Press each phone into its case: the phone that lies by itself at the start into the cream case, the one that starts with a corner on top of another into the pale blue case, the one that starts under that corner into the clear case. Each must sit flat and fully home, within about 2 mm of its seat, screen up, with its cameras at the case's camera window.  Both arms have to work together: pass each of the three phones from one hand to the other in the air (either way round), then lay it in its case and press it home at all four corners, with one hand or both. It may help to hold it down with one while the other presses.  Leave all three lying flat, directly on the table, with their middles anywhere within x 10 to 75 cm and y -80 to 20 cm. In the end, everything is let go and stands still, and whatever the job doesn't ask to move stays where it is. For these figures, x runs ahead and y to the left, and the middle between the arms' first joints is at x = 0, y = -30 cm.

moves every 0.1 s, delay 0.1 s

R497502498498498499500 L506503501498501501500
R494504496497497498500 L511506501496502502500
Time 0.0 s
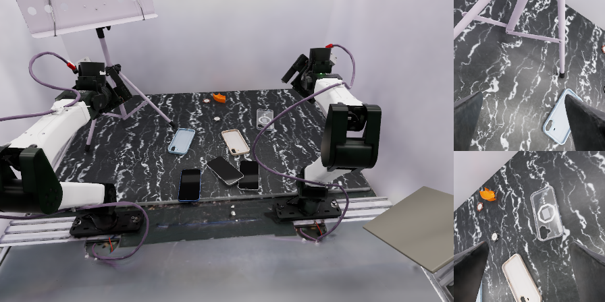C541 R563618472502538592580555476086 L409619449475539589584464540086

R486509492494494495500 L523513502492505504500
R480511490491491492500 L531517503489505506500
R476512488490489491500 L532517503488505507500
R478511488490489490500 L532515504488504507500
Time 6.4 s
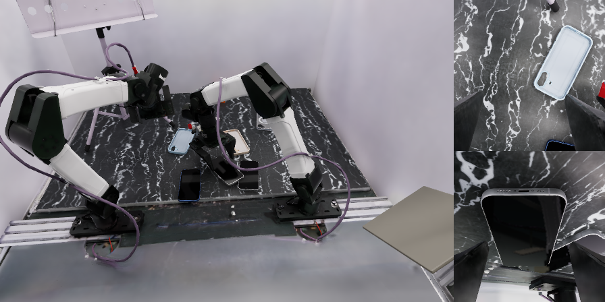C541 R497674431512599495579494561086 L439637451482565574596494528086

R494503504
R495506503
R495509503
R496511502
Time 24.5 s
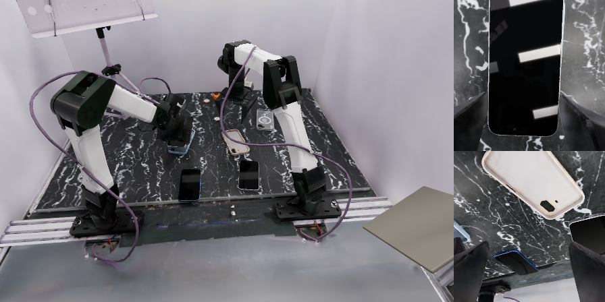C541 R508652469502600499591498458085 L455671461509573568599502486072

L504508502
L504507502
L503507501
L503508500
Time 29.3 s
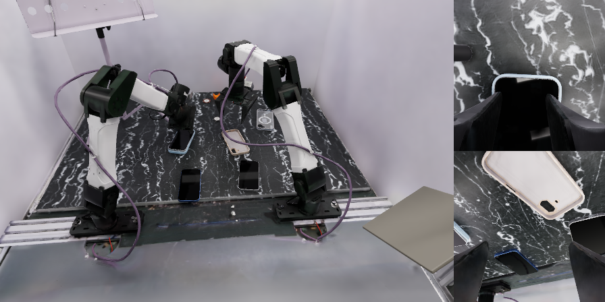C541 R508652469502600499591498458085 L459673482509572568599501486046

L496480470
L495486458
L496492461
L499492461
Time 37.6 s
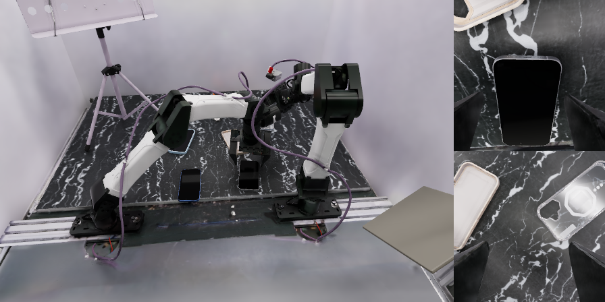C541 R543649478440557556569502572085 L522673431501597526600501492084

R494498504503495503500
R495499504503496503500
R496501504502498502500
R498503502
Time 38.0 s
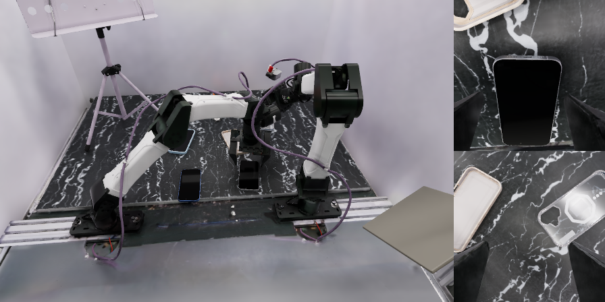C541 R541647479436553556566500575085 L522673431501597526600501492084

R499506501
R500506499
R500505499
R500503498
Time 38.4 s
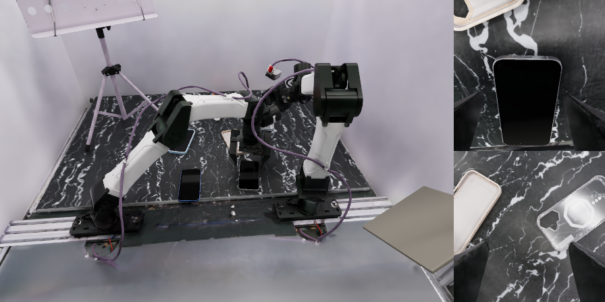C541 R541648480436552556566500575085 L522673431501597526600501492084

R500502499
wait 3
R504500497 L501500499
R507499494 L501500498500499500500
R518496484499502500500 L502501497
R527492475499503500500 L503502496500498499500
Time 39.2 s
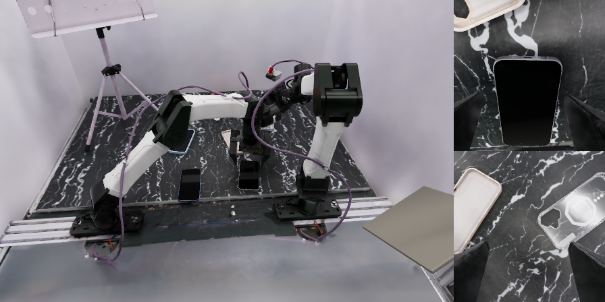C541 R542649479436553556566501575085 L522673431501597526600501492084

R528488471500503500500 L503502495
R527482468502502500500 L503504495
R525483466 L504503497
R527487463500500500500 L505502498
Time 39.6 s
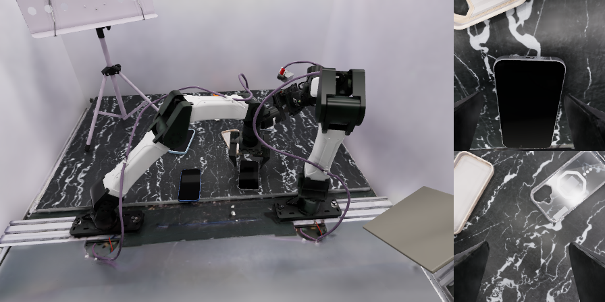C541 R553646472441553560572501570085 L522675430500597525600502493084

R524490466 L505503499
R518492468499499501500 L504505499
R506495476499497501500 L504507498
R500497483499497501500 L504509498
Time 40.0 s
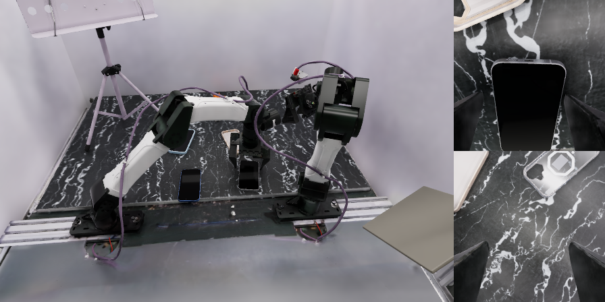C541 R562644464443554563574500567085 L522677430500597525600502493084

R495497489500496501500 L505506499
R495497492500497501500 L505506499
R494496493501497502500 L505506499
R494496493501497502500 L505506499
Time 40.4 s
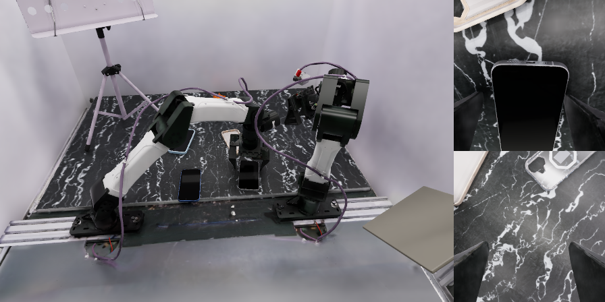C541 R562644463443554562574501568085 L522678430500597525600502493084

R496496495 L505506499
R497496497 L505506499
R498498499 L505506499501499499470
L505506499501499499470
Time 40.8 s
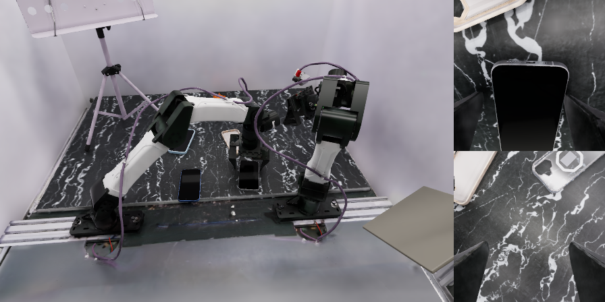C541 R561643462440553560572502570085 L522678430501597526600500493077

L503505499500499500478
L500505499500499501485
L500505499500499501484
L500505499500499501484
L499505499
L500505499
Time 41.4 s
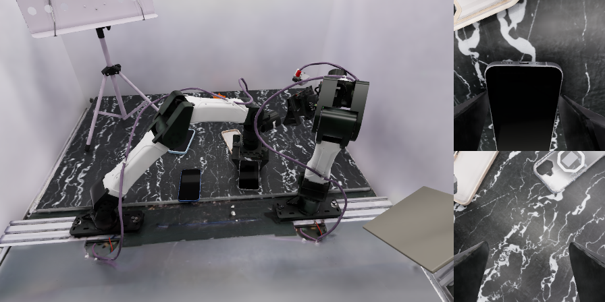C541 R561643461440553560572502570085 L523678430502596526600500494071

L500501499
L500498499
L500483499
L500468499
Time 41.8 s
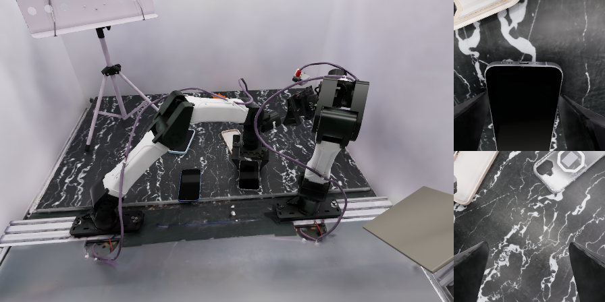C541 R561643461440553560572502570085 L523678430502596527600500494071

L499464499
R499499500 L494459501499499500490
R498499500 L487460503
R489500496500502499500 L473466510499495501490
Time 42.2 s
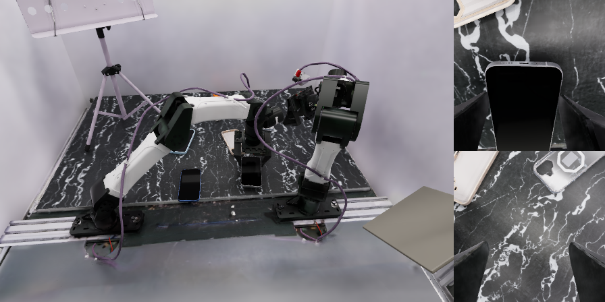C541 R561643461440552561572501570085 L524672431501596527600501495071

R481501493500504499500 L464468518499493500490
R474503491499505499500 L457467525500490499490
R469504490498507499500 L457460532502489496490
R468504492498510499500 L463454534504489493490
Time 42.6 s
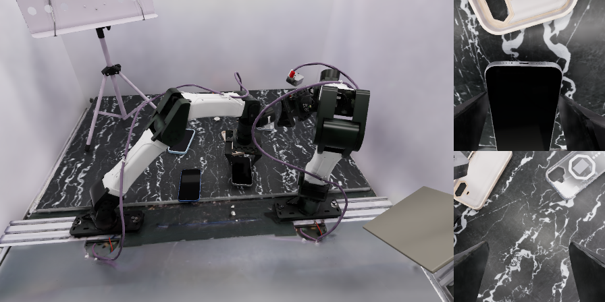C541 R552642458439551561571500571085 L512674435491597523600508504071

R466506491498512499500 L466455532505489492490
R477505496498512500500 L477460523505493493490
R479504498498514500500 L475464523504493494490
R479504499498516499500 L472465524504492495490
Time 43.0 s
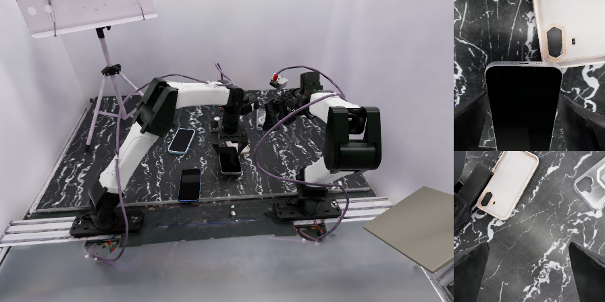C541 R540642453440552561571500570085 L503670443491597524599506514071

R471506496499516499500 L465465527504490495490
R477504498500513499500 L471464523504492495490
R481502501501516500500 L469462525505492494490
R480502503501518499500 L470462524505492495490
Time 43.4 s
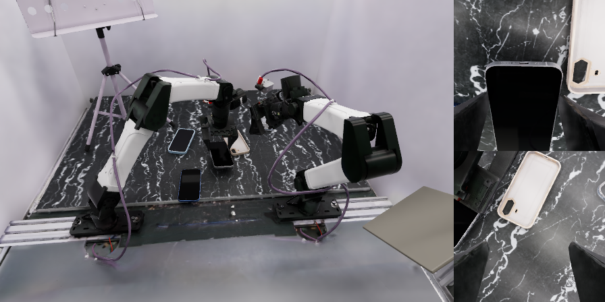C541 R528643448443554562574502567085 L493668450488596524597506525071

R472502499501518499500 L465464525504491495490
R477501500501515500500 L472465521504493495490
R481501504502517500500 L469466521504493496490
R479501505502519500500 L469466520504493496490
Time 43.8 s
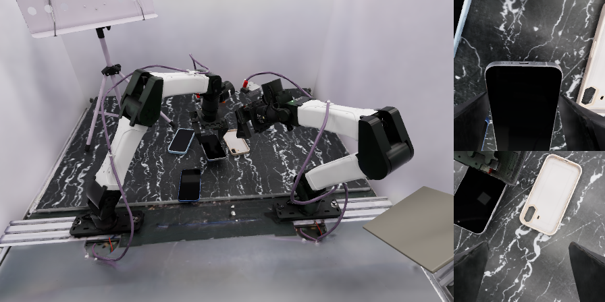C541 R518644443446555564577501564085 L484667457487596523594505534071

R470500502503518500500 L466465522504493496490
R473496503503515501500 L473466517504495496490
R474488508505517503500 L479467513504497497490
R471482510507518504500 L487468506503499497490
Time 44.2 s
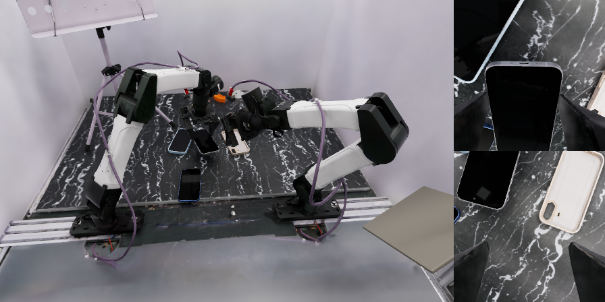C541 R509648438451560564579500561085 L476666463485596523591504542071

R462482507507518504500 L491468503503501497490
R468485505507514504500 L493468502503501496490
R471487506506516504500 L495468501503502496490
R471487506506517505500 L495468501503502496490
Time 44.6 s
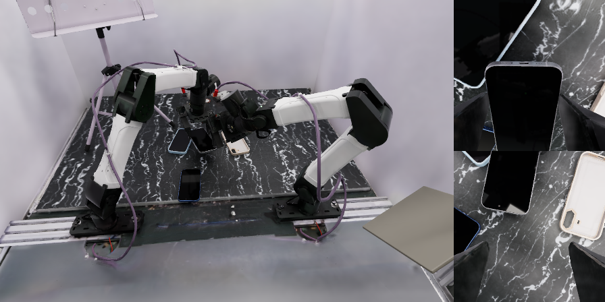C541 R499648435455559567582499557085 L475665464484596523590504543071

R465486504506516504500 L496468501503502497490
R474489503506513503500 L496468500503502497490
R485495507505513503500 L496468500503502496490
R493500509505513502500 L497469501503502496490
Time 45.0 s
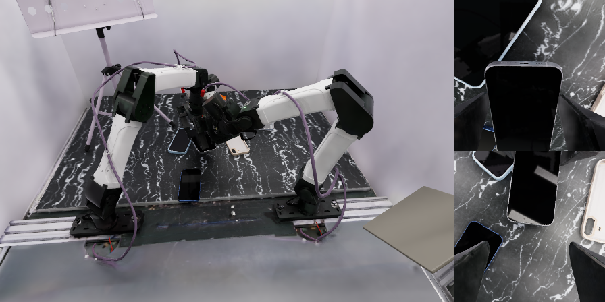C541 R488647433458557571586500551085 L474664464484596523590504543071

R492501514505511501500 L499474501503501497490
R490500517505509502500 L501485500
R491494519506508503500 L503498498
R491490521506508504500 L502507497
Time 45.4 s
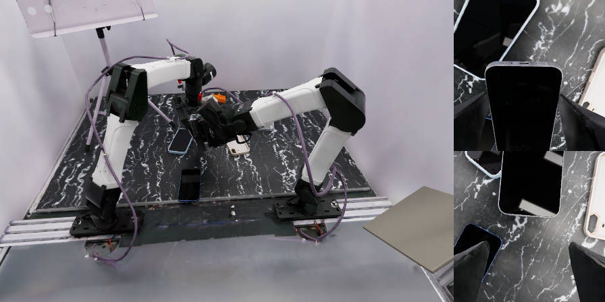C541 R487651434462559571588498548085 L473655465488595527591500542071

R491489521506507504500 L502508497
R492490523506507503500 L502508499
R493492522506506503500 L502507500
R492492521505505502500 L501507500
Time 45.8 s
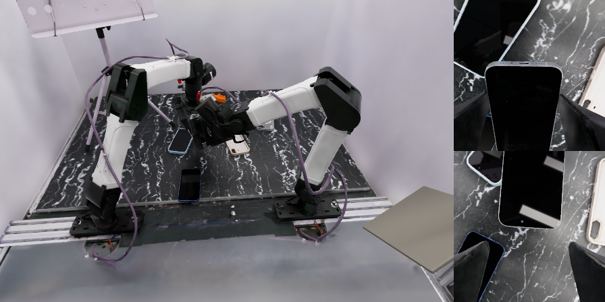C541 R486650436463558573589499546085 L473655464488596527591500542071

R492492521505505502500 L500507500
R492491518505504502500 L500507500
R493492515505504502500 L500507500
R494492511504503502500 L500507500
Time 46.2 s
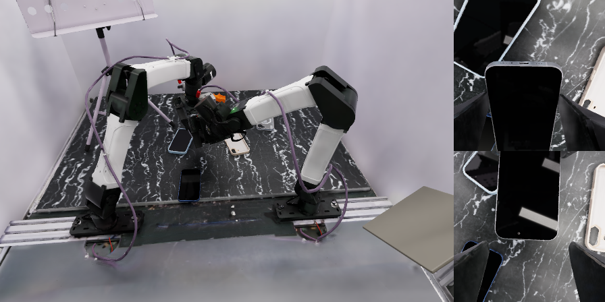C541 R485650439463557574589499545085 L473656464488596526591500542071

R495492511504503502500 L500505501
R495493510504503501500 L500503501
R495493511504503501500
R496493510504503501500
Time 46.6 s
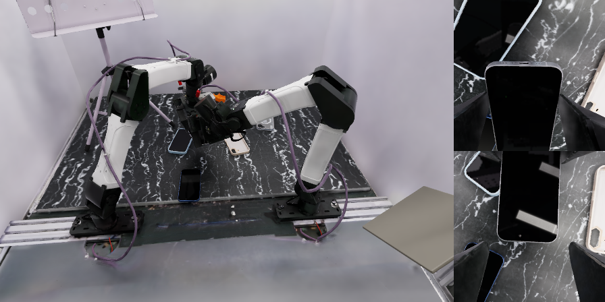C541 R484650440463556574589500545085 L473657464487596525591501542071

R499494508504503501500
R502496506503503500500
R503498503502502499500
R502500502
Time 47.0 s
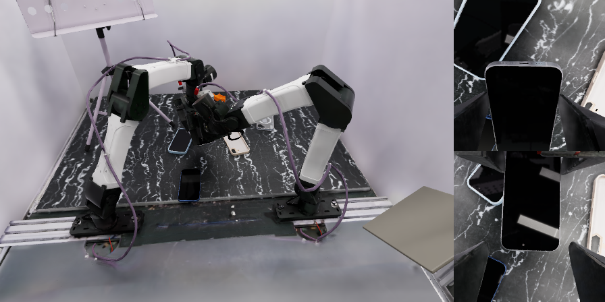C541 R483648441463554576590500544085 L473657464487596526591501542071

hold
hold
hold
hold
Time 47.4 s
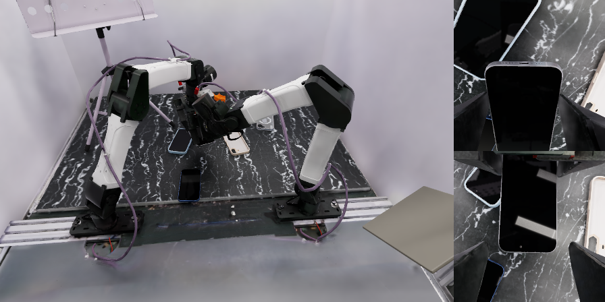C541 R483648442465553577590499543085 L473657464487596526591501542071

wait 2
R500502500500500500500
R498504503500500501500
R497506505500500502500
R495507507500501503500
R494508507500500504500
R494507504500500503500
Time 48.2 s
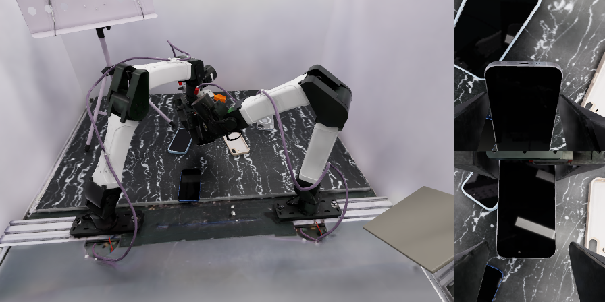C541 R483650444465553578591499541085 L473657464487596526591501542071

R495507502500499503500
R496508501
R497509501
R498512501
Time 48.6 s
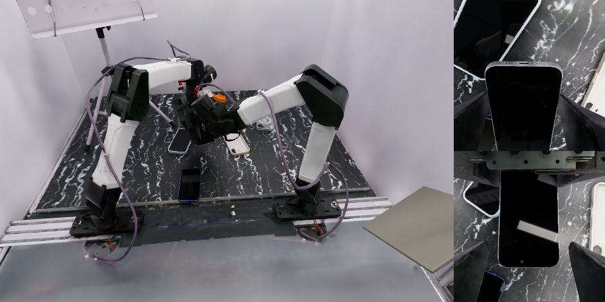C541 R481650446465551579592501540085 L473657464487596526591501542071

R499514501
R499515500
R499516500498498500500
R499517499497497500500
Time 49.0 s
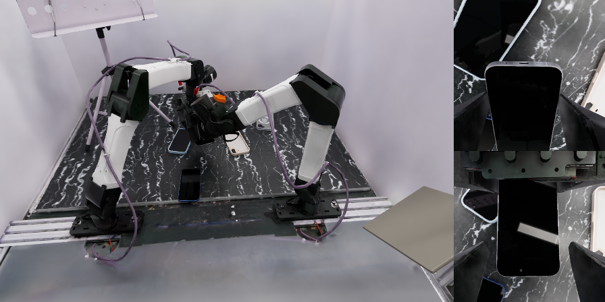C541 R481651448465550579592501539085 L473657464487596526591501542071

R499517498497497500500
R500515497497497500500
R500513495498497500500
R501512494498497500500
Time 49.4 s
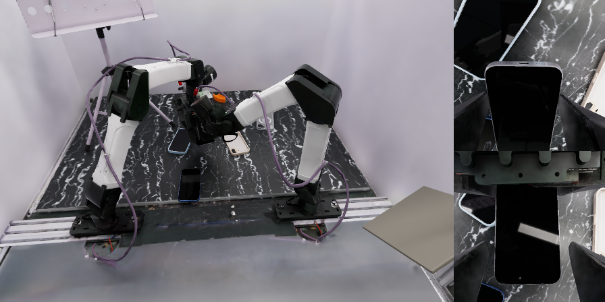C541 R480653449465550579592502539085 L473657464487596526591501542071

R501512493498497499500
R502513493497497499500
R503513493497497499500
R502512493497497499500
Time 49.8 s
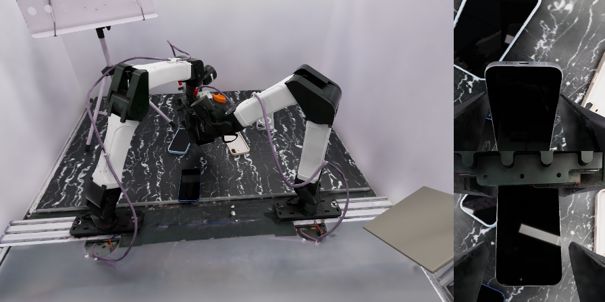C541 R480653449465550579592502540085 L473657464487596526591501542071

R501507495
R499502498499499500470
R499499500500500500470
R499499500500500500478
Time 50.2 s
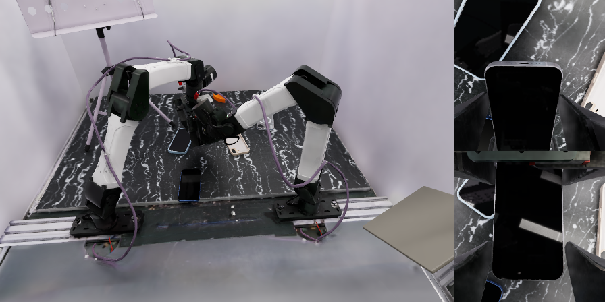C541 R481656447463552577591502542074 L473657464487596526591501542071

R500499500500500500484
R500499500500500500484
R500499500500500500484
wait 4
R500501500 L499496502500500500515
R500504499 L499493504500500500515
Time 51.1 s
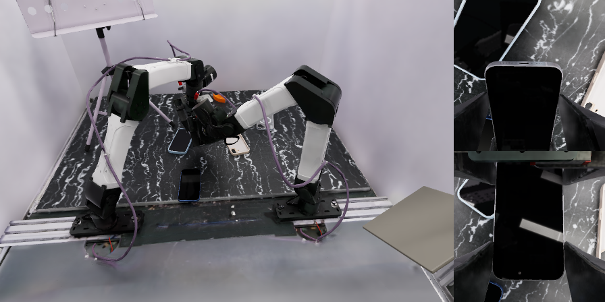C541 R481656447463552577591502542072 L473657464487596526591501542071

R501506498 L497486508500500500513
R501508497 L496480512
R505504502501502501490 L495485511
R506500507502503502490 L492496506497500502500
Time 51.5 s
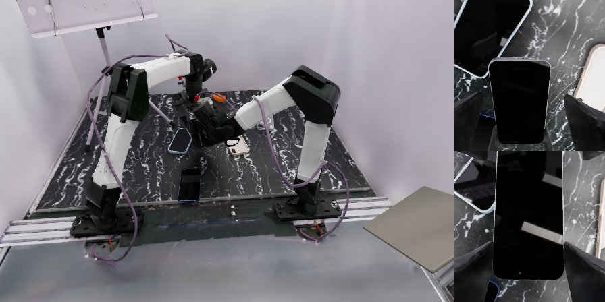C541 R482660446465555576591500542072 L474650468490595530591496542085

R515495519502506503490 L492507498494501503500
R523493527503508504490 L494510496494501503500
R530492533503509504490 L497508498496501502500
R533490535504510504490 L498507497496502501500
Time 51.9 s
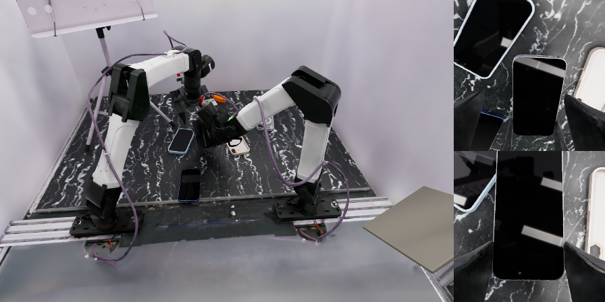C541 R489663452471557577593499536072 L472650468488595528591499542085

R530485533504508505490 L498507495496502501500
R528481534505508506490 L499508492496503500500
R518479526506505506490 L499508492496502500500
R518479527506506506490 L499511479494505500500
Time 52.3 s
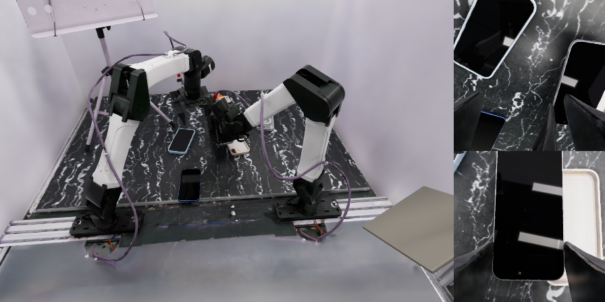C541 R500664460479559578596497528072 L472651467488596526591500541085

R520480528506506505490 L501509470494508498500
R526481532506507505490 L502509460493511497500
R521481528506506505490 L506498470497509494500
R522481529506506505490 L511494471498510492500
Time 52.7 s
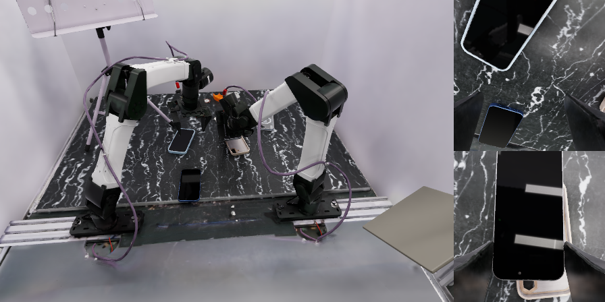C541 R508664467485559580598497520072 L469658457485598516593508536085

R521482529506506504490 L512497468498511492500
R524483533506506504490 L509503459495513493500
R519482530507506504490 L509502466496511494500
R520483533507506504490 L510501467496511494500
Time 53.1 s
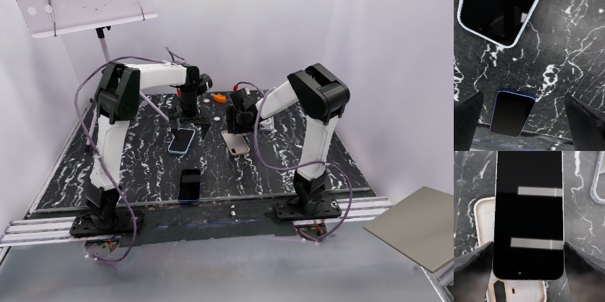C541 R518664473491559580599497513072 L469659447490599512596507527085

R518483535507506503490 L510502466495511493500
R522484540506506503490 L508506457493512494500
R516480536507505503490 L508503465495510494500
R518478539508506504490 L508503466495510494500
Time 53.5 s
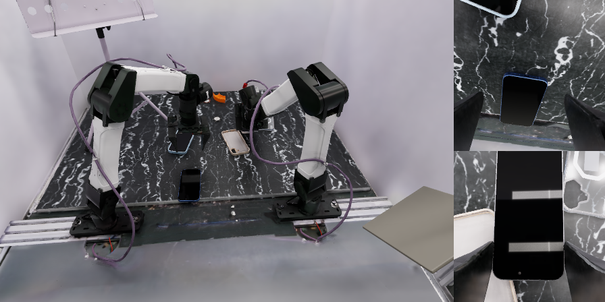C541 R529666481499560580600496504072 L469662434492600505598507516085

R518478539508506503490 L508504466495510493500
R521479542508506503490 L506507461494511494500
R518480537508506503490 L507504467495510494500
R517482534508505503490 L508507476496507494500
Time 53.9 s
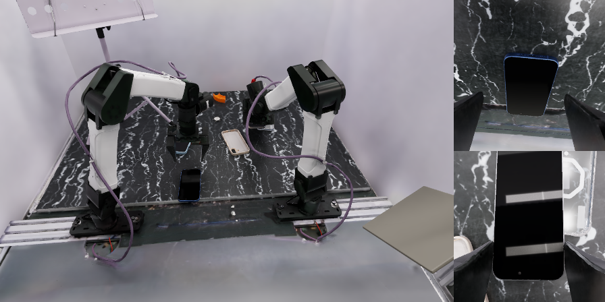C541 R537666488505560580600496497072 L469665424494600500600506507085

R511485531508504502490 L508509485498505494500
R508486531509503502490 L506512488498504495500
R506485529509503502490 L507511490499504495500
R505482526509502503490 L508507492499503495500
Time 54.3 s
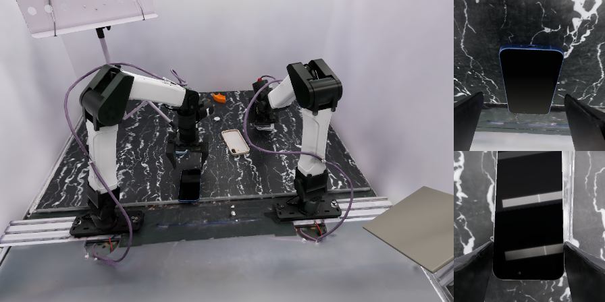C541 R541669491508561579600495493072 L469669420496600497600504504085

R501481524510502503490 L507506495500502496500
R497482522510501503490 L506506496500502496500
R495485520510500503490 L505507496500502497500
R495487519509500503490 L505508495499502497500
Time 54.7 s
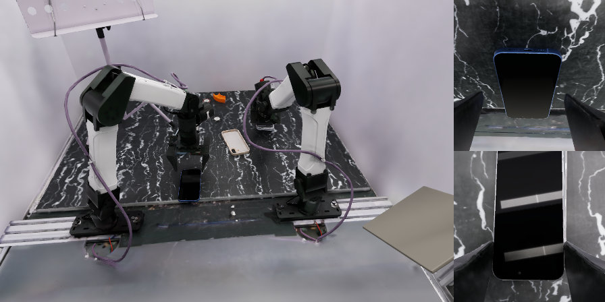C541 R543670493509561579600496492072 L470671420497600498600503503085

R496489518509500503490 L505508496499502497500
R497488516509500503490 L505508496499502498500
R497488515508500502490 L504507495
R498487513508501502490 L504506495
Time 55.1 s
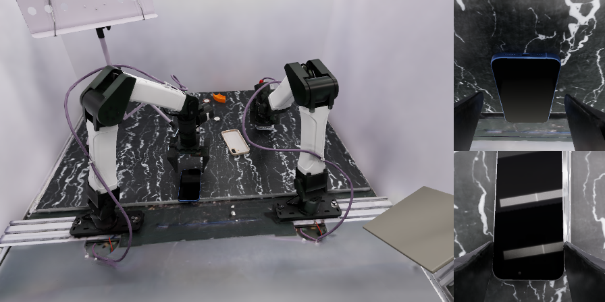C541 R542671495508559580600497492072 L471672420499600499600501502085

R498488512507501502490 L503506494
R499488511506501502490 L502505494
R499488510506501502490 L502505493
R499488510506501502490 L502505493
